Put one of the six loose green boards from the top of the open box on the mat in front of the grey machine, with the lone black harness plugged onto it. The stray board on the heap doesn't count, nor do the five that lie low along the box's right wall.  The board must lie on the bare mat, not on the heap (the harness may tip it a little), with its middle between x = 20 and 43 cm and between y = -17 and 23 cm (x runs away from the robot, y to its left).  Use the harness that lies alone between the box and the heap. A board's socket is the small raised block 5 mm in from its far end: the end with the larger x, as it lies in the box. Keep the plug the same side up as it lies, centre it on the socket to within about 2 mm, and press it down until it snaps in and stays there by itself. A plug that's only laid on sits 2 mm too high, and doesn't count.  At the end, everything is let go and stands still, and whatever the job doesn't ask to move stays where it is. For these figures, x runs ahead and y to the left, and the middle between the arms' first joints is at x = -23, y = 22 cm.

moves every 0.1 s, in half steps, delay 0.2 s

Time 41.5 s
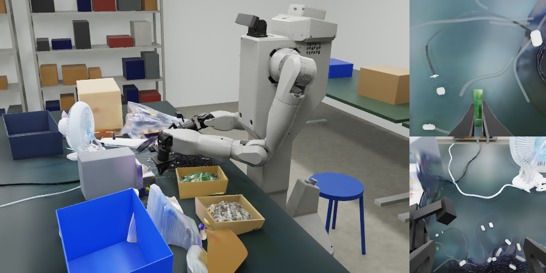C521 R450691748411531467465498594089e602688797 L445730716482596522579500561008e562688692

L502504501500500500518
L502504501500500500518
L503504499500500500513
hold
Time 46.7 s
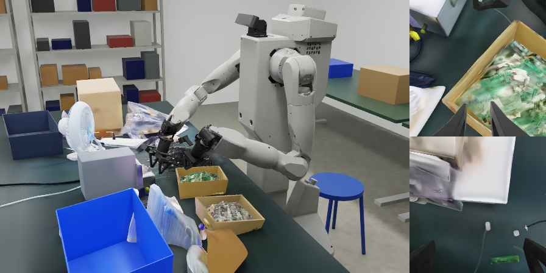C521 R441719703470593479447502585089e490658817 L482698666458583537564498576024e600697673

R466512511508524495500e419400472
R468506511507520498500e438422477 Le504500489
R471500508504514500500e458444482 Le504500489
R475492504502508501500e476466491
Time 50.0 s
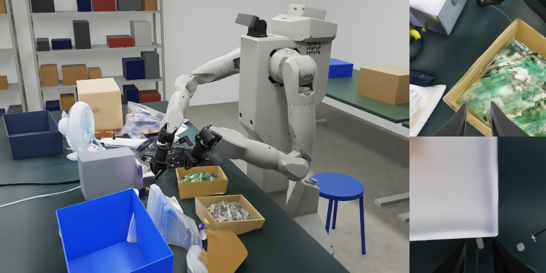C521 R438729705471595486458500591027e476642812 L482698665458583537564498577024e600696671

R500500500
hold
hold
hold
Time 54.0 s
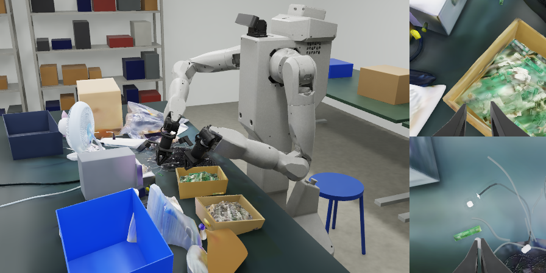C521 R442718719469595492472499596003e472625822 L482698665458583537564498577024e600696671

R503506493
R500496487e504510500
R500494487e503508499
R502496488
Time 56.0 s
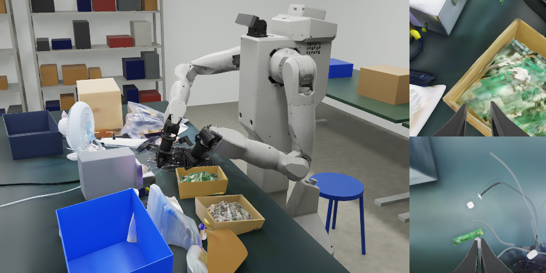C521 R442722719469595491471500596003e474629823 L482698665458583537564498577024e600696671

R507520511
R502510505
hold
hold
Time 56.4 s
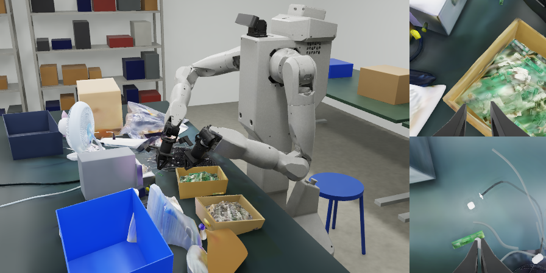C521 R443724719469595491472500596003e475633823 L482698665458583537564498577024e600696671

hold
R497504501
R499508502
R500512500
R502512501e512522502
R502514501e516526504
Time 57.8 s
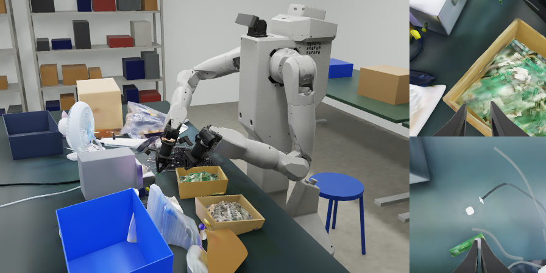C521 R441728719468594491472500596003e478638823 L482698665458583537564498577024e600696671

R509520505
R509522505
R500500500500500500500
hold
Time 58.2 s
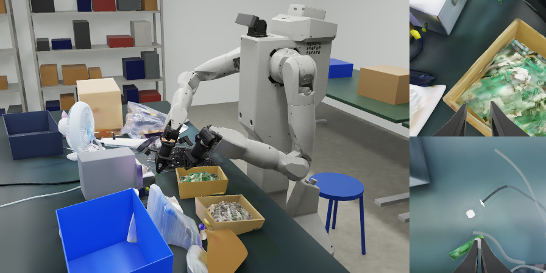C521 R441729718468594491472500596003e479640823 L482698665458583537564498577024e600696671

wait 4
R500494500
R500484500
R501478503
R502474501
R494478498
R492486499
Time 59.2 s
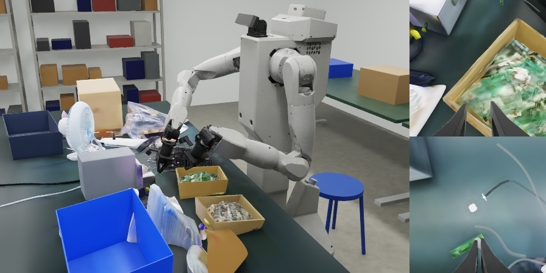C521 R443728718469595491471499596003e478638822 L482698665458583537564498577024e600696671

R496494500
R497496501
hold
R499502502
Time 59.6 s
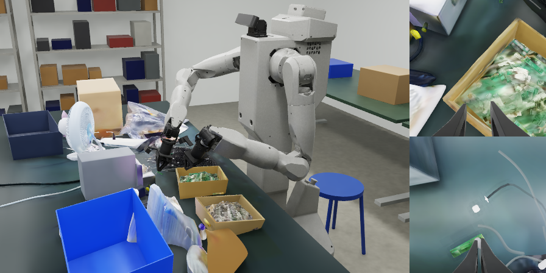C521 R442726717468594491471500596003e476636822 L482698665458583537564498577024e600696671

R499508502
R499512502
R500512500
R498512499e515524501
R500514500e516530502
R507522503
R510524508
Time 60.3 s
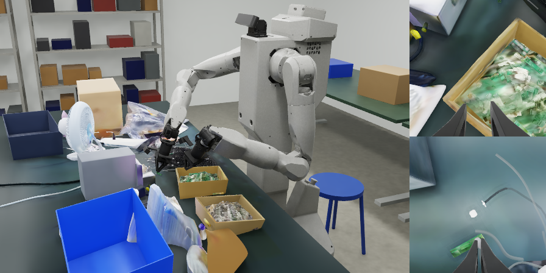C521 R441727717467594490472500596003e477637823 L482698665458583537564498577024e600696671

R501516503
R500514500
R500500500
R500500500
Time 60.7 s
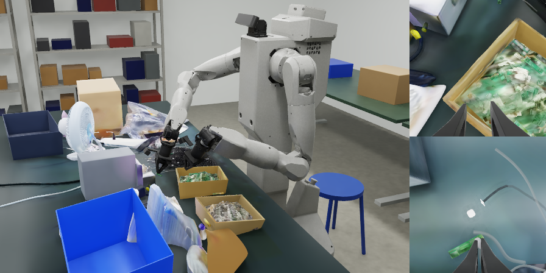C521 R441729718468594491472500596003e479639823 L482698665458583537564498577024e600696671

hold
hold
R500502500500500500518
R500502500500500500518
R500502500500500500512
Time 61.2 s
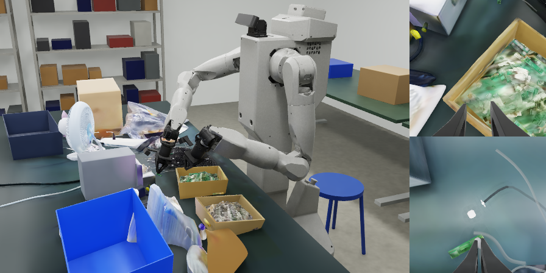C521 R441729718468594491471500596005e479639823 L482698665458583537564498577024e600696671

hold
hold
hold
R503486499
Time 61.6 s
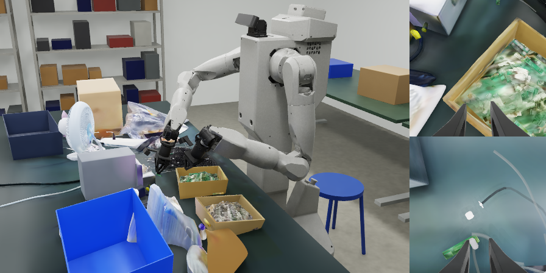C521 R441729718468594491472499596019e478638823 L482698665458583537564498577024e600696671

R503470499
R509444505
R501416509
R501400520498502506500e466392523
R511396532498502506500e471386532
R513424528e483416528
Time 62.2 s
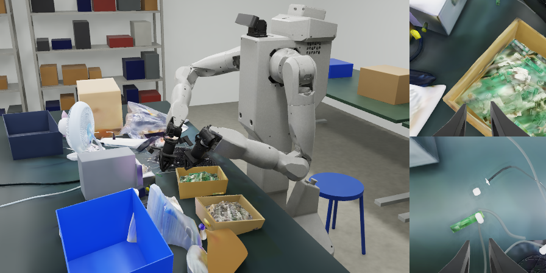C521 R446724719471595491470500596019e475631823 L482698665458583537564498577024e600696671

R507450520e491446518
R493470506
R489490502
R493496502
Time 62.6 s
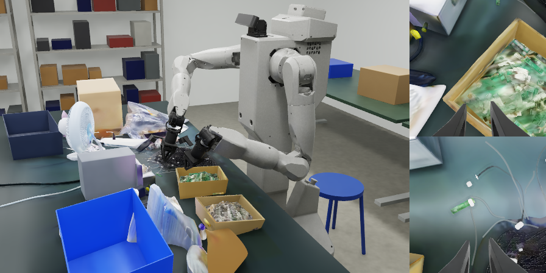C521 R448713722469595490471500596019e471618827 L482698665458583537564498577024e600696671

R495496502
R497498503
hold
hold
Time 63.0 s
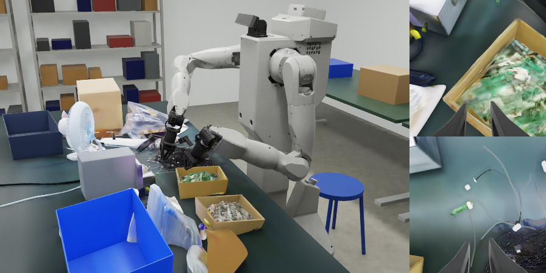C521 R448712723469595490471500596019e471618827 L482698665458583537564498577024e600696671

hold
hold
hold
hold
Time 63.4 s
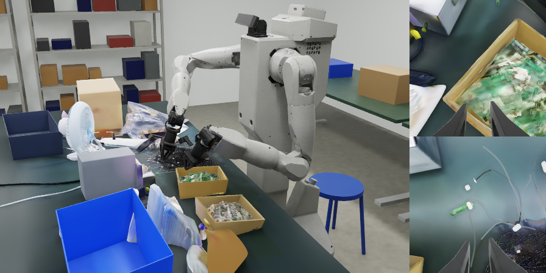C521 R448712723469594490471500596019e471618827 L482698665458583537564498577024e600696671

hold
hold
hold
hold
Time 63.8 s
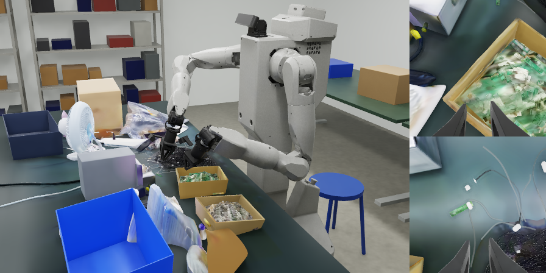C521 R448712723469594490471500596019e471618827 L482698665458583537564498577024e600696671

done
